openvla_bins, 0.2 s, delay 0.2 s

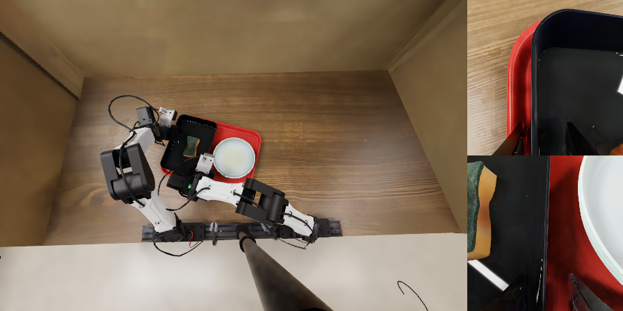R -125 42 895, 7 -46 88, 95 29 8, 27. L -257 -115 950, 34 -19 92, 94 18 -31, 27. Camera 896, 0 -31 -95

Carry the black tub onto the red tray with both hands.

127 122 112 128 129 128 76 125 122 113 127 129 127 75
